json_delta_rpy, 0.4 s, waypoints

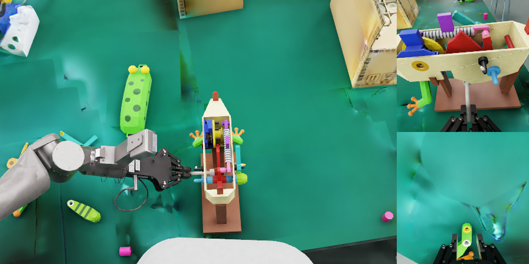R 420 -577 25, -4 8 -100, 65 -76 -9, 31. L 411 59 93, 3 -87 -49, -100 1 -8, 6. Camera 7 -6 1010, 48 3 -88, -4 -100 -6

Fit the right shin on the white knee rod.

{"right": {"position": {"x": -1.7, "y": 1.1, "z": -11.2}, "rotation": {"roll": -0.1, "pitch": 0.1, "yaw": 0.1}, "grip": 0.03}, "left": {"position": {"x": -0.8, "y": -0.8, "z": 0.6}, "rotation": {"roll": -0.2, "pitch": 0.1, "yaw": -0.2}, "grip": 0.00}}
